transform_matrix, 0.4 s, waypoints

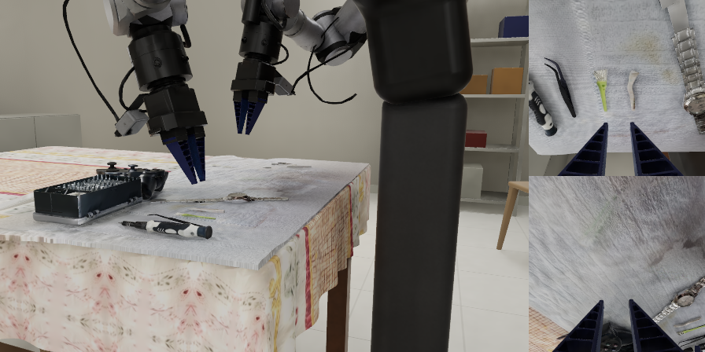R 310 -38 118, 9 15 -98, -87 50 0, 27. L 273 239 62, -27 0 -96, 0 -100 0, 24. Camera -90 860 196, 36 -92 -18, -93 -37 0
right matrix: -0.490 -0.867 0.088 0.310 -0.854 0.497 0.150 -0.038 -0.174 -0.002 -0.985 0.118; gripper: 0.027
left matrix: 0.963 -0.002 -0.270 0.273 -0.001 -1.000 0.003 0.239 -0.270 -0.003 -0.963 0.062; gripper: 0.024

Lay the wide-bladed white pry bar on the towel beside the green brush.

left matrix: 0.965 -0.004 -0.263 0.276 -0.004 -1.000 -0.002 0.267 -0.263 0.003 -0.965 0.103; gripper: 0.025
